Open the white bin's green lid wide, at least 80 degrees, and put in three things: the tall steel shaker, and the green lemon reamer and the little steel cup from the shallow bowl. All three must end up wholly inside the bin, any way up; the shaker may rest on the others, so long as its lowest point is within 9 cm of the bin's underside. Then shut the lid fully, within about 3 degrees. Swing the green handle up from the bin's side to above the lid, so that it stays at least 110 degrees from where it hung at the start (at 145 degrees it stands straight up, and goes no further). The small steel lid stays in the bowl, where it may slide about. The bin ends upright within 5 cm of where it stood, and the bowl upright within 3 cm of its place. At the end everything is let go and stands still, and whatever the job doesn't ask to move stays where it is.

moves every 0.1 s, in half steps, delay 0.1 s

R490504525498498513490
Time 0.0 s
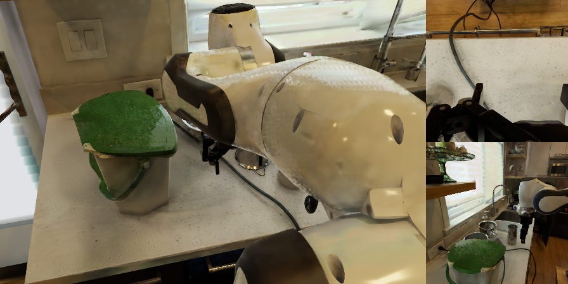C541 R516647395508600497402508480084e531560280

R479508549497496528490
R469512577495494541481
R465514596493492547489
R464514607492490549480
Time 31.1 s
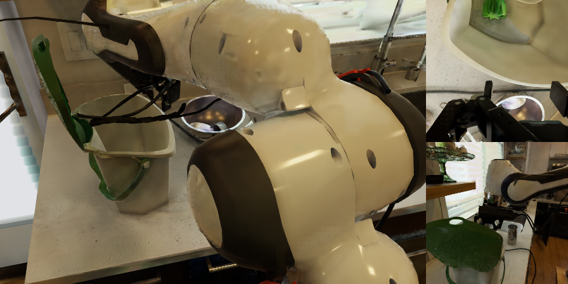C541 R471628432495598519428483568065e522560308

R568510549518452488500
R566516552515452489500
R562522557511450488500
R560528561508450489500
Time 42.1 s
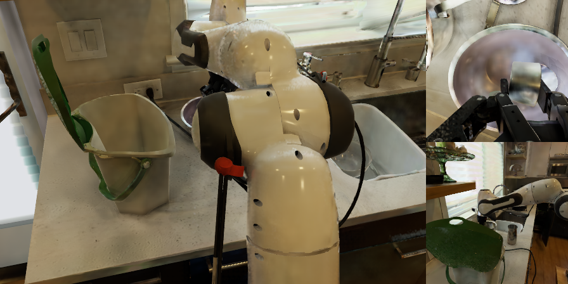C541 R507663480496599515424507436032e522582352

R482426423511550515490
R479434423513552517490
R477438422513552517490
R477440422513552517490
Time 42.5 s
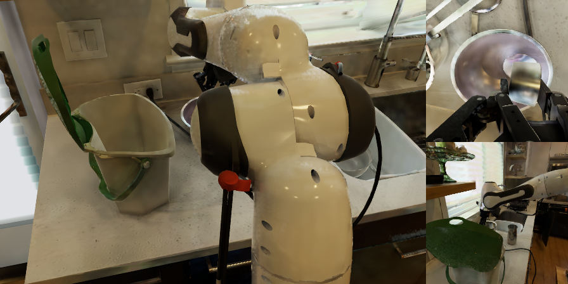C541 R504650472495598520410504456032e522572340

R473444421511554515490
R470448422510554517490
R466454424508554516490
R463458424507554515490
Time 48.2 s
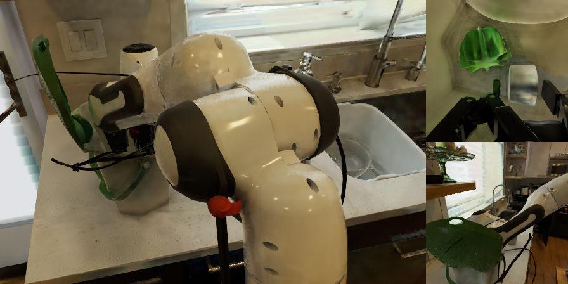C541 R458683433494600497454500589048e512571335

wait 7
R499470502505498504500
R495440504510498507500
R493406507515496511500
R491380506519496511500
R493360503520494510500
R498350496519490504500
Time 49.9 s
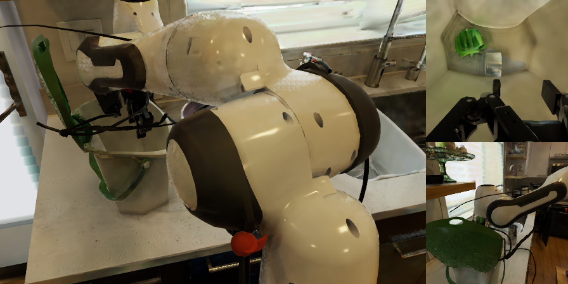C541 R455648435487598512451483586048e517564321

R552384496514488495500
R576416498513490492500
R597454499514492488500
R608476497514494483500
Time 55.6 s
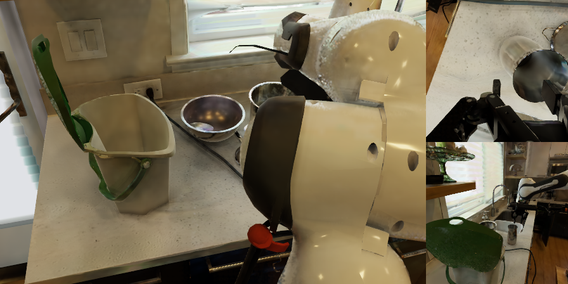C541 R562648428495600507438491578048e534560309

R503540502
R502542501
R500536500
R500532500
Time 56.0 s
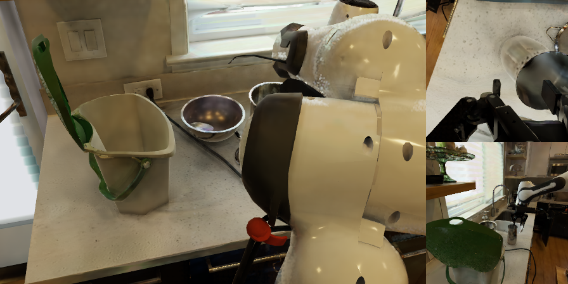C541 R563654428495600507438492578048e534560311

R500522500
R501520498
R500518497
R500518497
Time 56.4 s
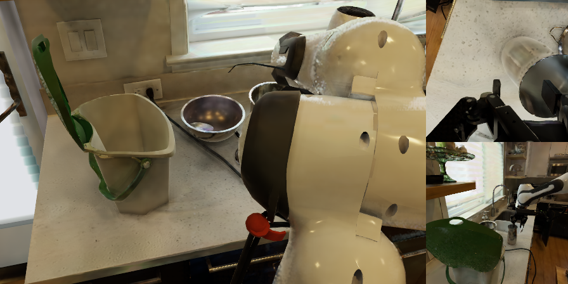C541 R563658429495600506438492578048e534561312

R498518499
R498518499
R500516500
R500510500
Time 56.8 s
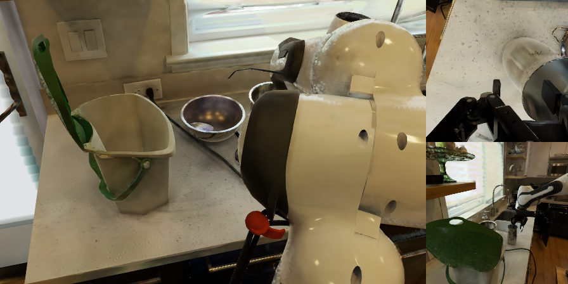C541 R563661428495600507438492578048e534561313

R500504500
hold
hold
hold
hold
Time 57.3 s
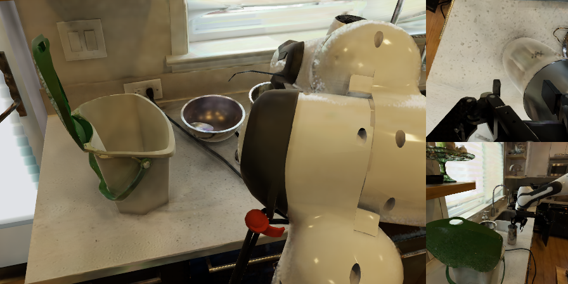C541 R563662429495600507438492578048e534561313

hold
hold
R498500499500500500460
R498500499500500500460
R498500499500500500460
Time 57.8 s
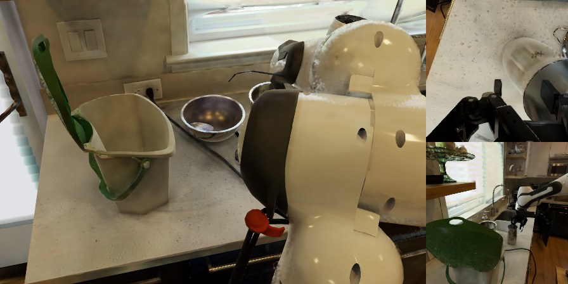C541 R563662429495600507438492578041e534561313

R498500499500500500464
R498500499500500500473
R498500499500500500482
R498500499500500500491
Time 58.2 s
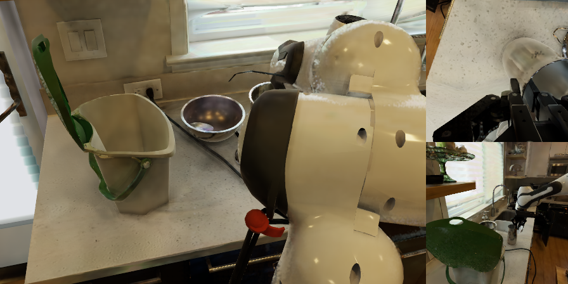C541 R563662429495600507438492578008e534561313

R500500497500500500493
R500500497500500500493
R500500497500500500493
hold
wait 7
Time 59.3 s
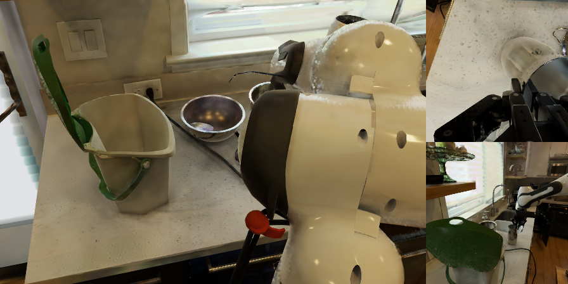C541 R563662428495600507438491578007e534561313

R500470500
R498438499
R486396499
R473360503
R444348506503500500493
R421354507
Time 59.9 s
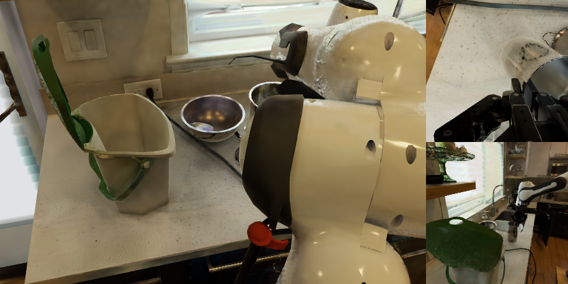C541 R559651428493599507437490577007e534560309

R402370506501500498493
R392384506501500498493
R391390508
R391392508501502498493
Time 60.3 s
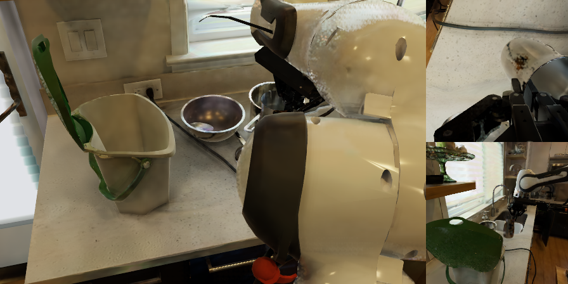C541 R543633428490599510436486575007e533559302

R391392510502502497493
R391390510503502500493
R393394509503502500493
R394398510
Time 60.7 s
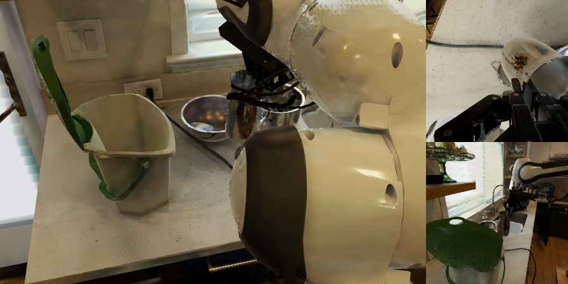C541 R525619428489599511434484574007e532559300

R403412511502502501493
R412424513
R415436515
R416444518499504502493
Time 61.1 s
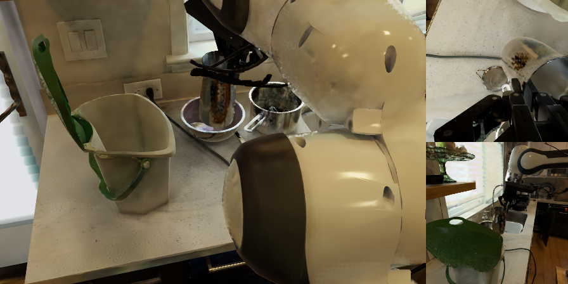C541 R510608428488598513433482572007e530559300

R412452520500502503493
R407456519
R404460520
R403462519
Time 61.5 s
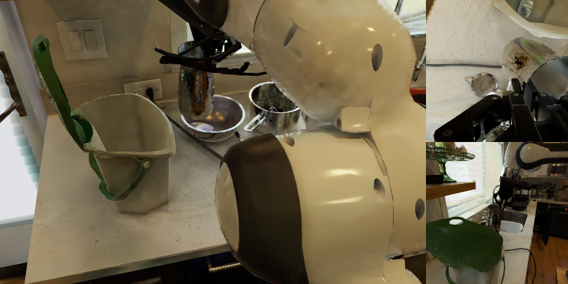C541 R498603428488598514432481571007e528559302

R402466520500504503493
R402470520
R402476520
R402480520500504503493
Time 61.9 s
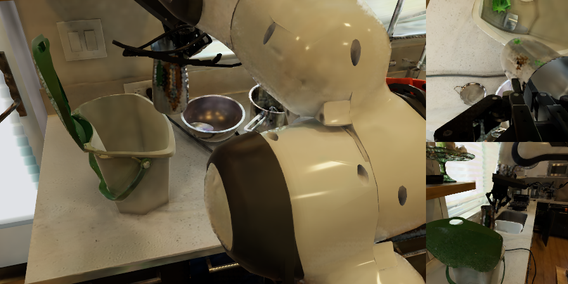C541 R483600428487598515432480571007e526559305

R402482523
R402484523500502503493
R402486526
R401488527
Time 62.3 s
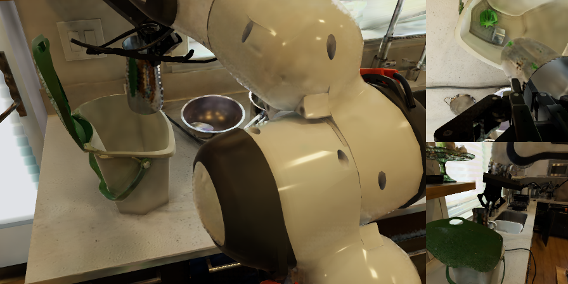C541 R469600428485598515432479570007e523560309

R406502531
R411518532
R431540537
R449558537
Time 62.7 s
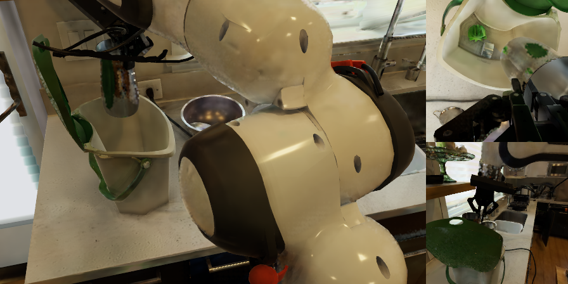C541 R456603428484598513431479570007e520561313

R471570536503504500493
R487580532
R496582526501504498493
R498582523
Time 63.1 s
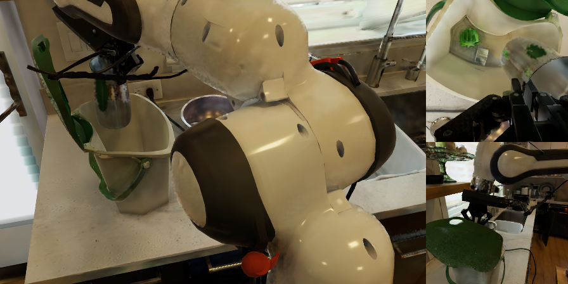C541 R451615431484598513432480570007e518562317

R498582523498502499493
R497582525
R497582528
R495582531500500500493
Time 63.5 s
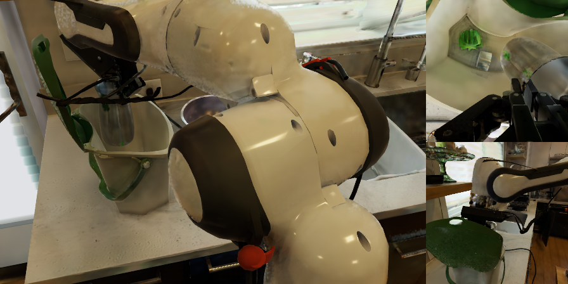C541 R450629433485598511432482571007e517563319

R496580529498500499493
R498576530
R499568529499500502493
R500560527
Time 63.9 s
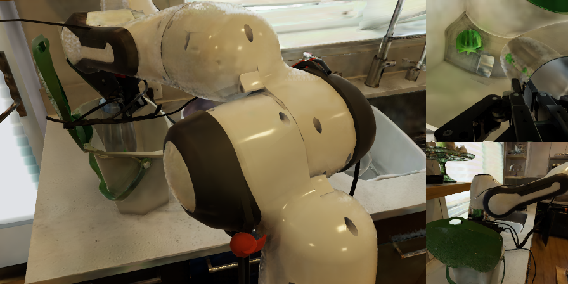C541 R450643435486599509432484571007e515564322

R501536523
R498528520499500502493
R496522519
R496522519
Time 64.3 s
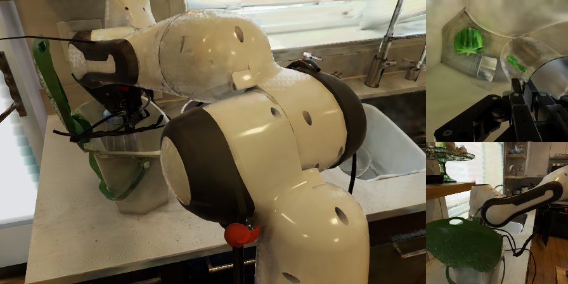C541 R450651436486599507431485571007e514566325

R496518519
R497516518
R498514516
R499512514500500503493
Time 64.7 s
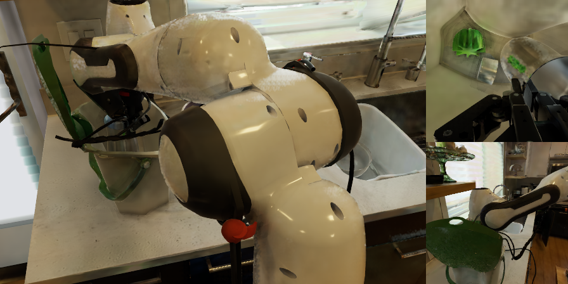C541 R450655436487599507431486571007e514566326

R499512514
R499512514
R499510514
R498504516
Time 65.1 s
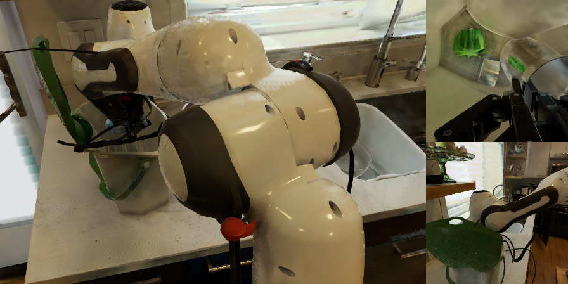C541 R450658436487599506431486571007e514566327

R498500516
R498496516
R498494516
R497494515
R497494515
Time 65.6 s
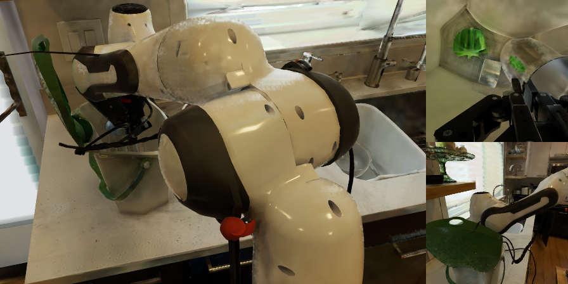C541 R451659436487599507431486571007e514566327

R495494514
R495494511
R493494510500500503525
R493494510500500503525
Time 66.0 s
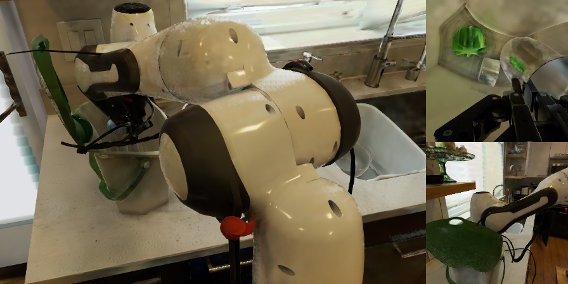C541 R451658436486599507431485571007e514567327

R493496510499500502525
R497502500497500500516
R501510496496500499508
R501510491
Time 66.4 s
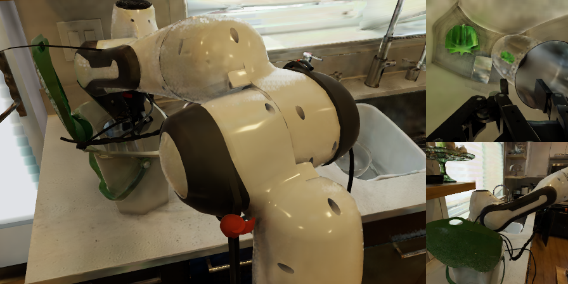C541 R450657439484598508432483571032e514567328

R501508491
R503502492
R502498494
R502496497
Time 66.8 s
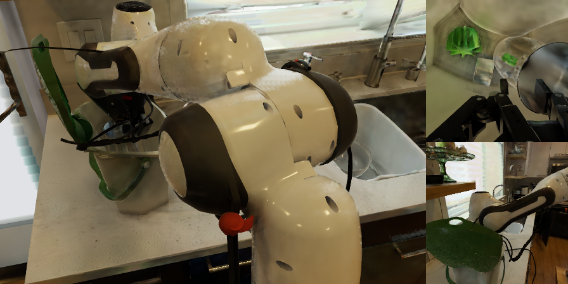C541 R450658438485599507432485571032e514567328

R502498497
hold
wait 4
R505470496
R511440495
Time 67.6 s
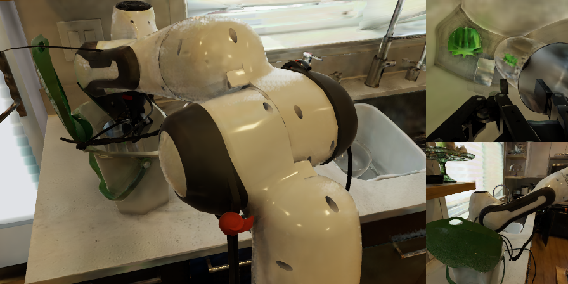C541 R450658438485599506432485571032e514567328

R515398486504492501500
R520366480506486502500
R518362468509474504512
R516372460513464507512
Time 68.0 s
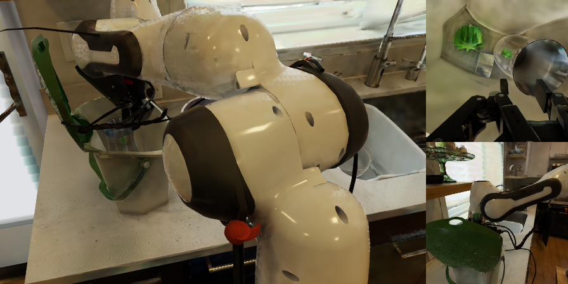C541 R451645436484598507428484568033e516565324

R513392458514458505517
R512410457514456505509
R506420457515454506514
R502424460515454506507
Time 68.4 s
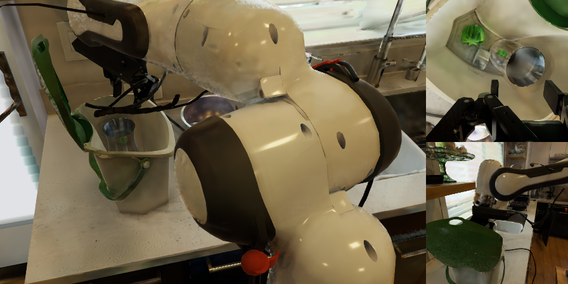C541 R452626431479597509416477550052e519562316

R497426463515454506511
R493426465514454505505
R485422469514452505508
R477418474514452505500
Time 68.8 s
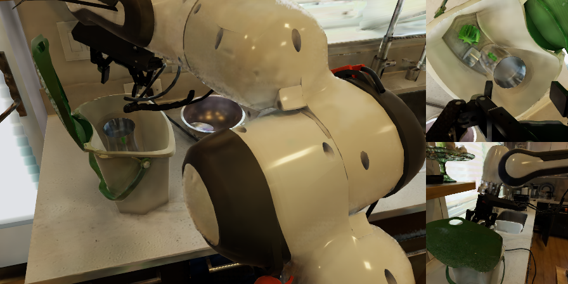C541 R451614425473596510408471525064e521560310

R471416479515452506507
R467416481515454506500
R463416483514454505507
R463414483514454505500
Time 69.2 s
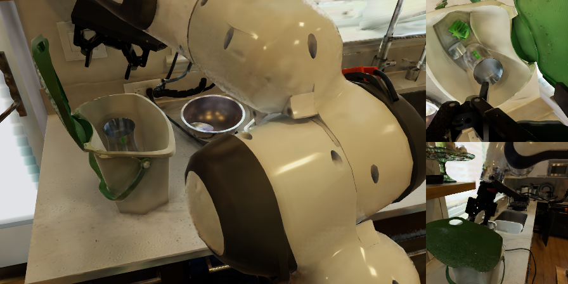C541 R447602421467594510406467499072e522560308

R462414485514452505507
R460414491514452505500
R447428491516458502506
R435440490517462497500
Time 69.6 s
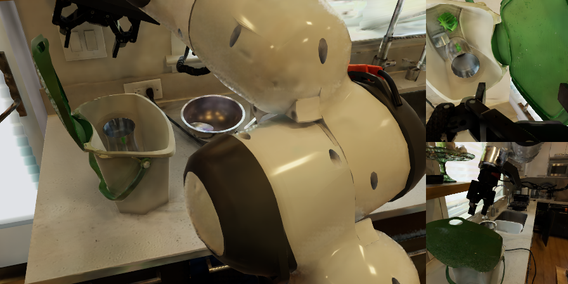C541 R442588416462592508410465473079e521560308

R428468490516476492500
R433490494515486489500
R444506502515496486500
R461508509512502487500
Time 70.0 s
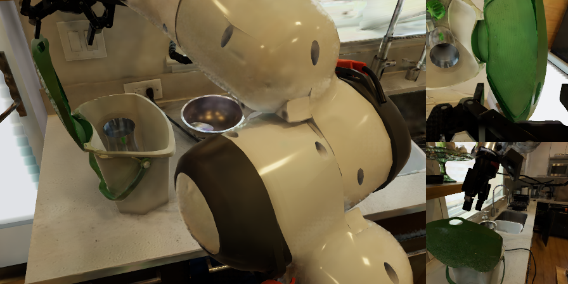C541 R432583411462592508415468458082e519561310

R468506517513506489500
R473504520511508491500
R476504520511508491500
R476504520510508493500
